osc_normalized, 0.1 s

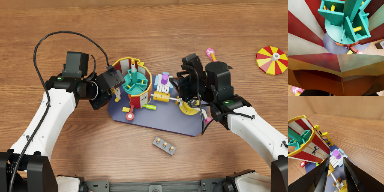R 354 -75 138, 58 59 -56, 58 -78 -23, 33. L 313 145 117, 25 -44 -86, -87 -49 0, 8. Camera 30 36 886, 33 -1 -94, -2 -100 0

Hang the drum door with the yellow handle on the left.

[0.000, 0.000, 0.000, 0.000, 0.000, 0.000, 0.26, 0.000, 0.000, 0.002, 0.000, 0.000, 0.000, 1.00]
